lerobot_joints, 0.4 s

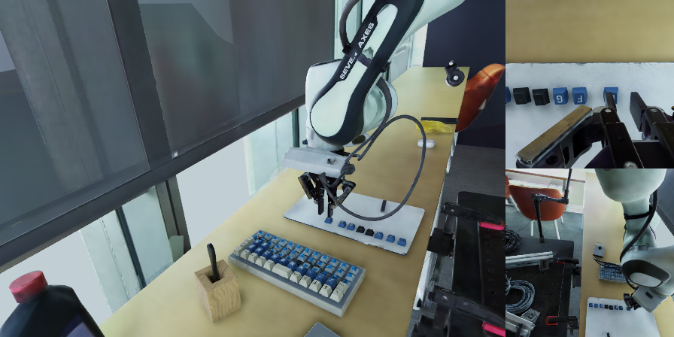R joints 4 43 -8 -110 13 153 78, 604 -47 35, 0 1 -100, 100 -3 0, 22. Camera 352 557 450, 56 -72 -41, -81 -57 -9
{"j1.pos": 4.3, "j2.pos": 43.3, "j3.pos": -8.1, "j4.pos": -110.5, "j5.pos": 13.4, "j6.pos": 153.1, "j7.pos": 78.0, "grip.pos": 25}

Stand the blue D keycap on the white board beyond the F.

{"j1.pos": 4.8, "j2.pos": 47.8, "j3.pos": -8.8, "j4.pos": -102.9, "j5.pos": 13.0, "j6.pos": 149.9, "j7.pos": 78.9, "grip.pos": 25}
